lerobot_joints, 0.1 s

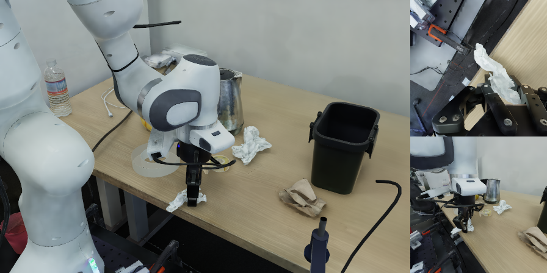R joints -14 -11 -11 -169 -4 154 37, 282 -123 20, -9 4 -100, 85 52 -5, 37. Camera -353 -562 695, 71 45 -55, 53 -85 -1
{"j1.pos": -13.7, "j2.pos": -11.3, "j3.pos": -10.7, "j4.pos": -168.6, "j5.pos": -3.7, "j6.pos": 153.8, "j7.pos": 36.7, "grip.pos": 42}

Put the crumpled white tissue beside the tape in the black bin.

{"j1.pos": -14.6, "j2.pos": -18.9, "j3.pos": -10.6, "j4.pos": -165.6, "j5.pos": -4.9, "j6.pos": 143.3, "j7.pos": 37.4, "grip.pos": 0}
